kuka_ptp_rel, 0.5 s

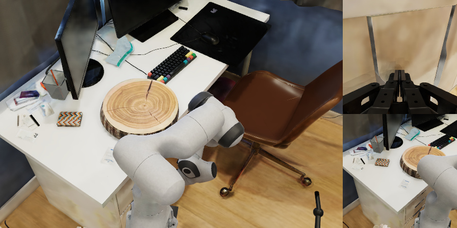R joints -37 86 16 -106 59 145 -124, 337 66 -280, 3 81 -58, -24 -56 -79, 1. Camera -575 -172 1304, 64 11 -76, 18 -98 0

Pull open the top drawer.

PTP_REL {A1 -12.79, A2 -8.47, A3 -0.94, A4 -14.27, A5 -1.99, A6 -11.02, A7 -11.01}
GRIP(52.8)
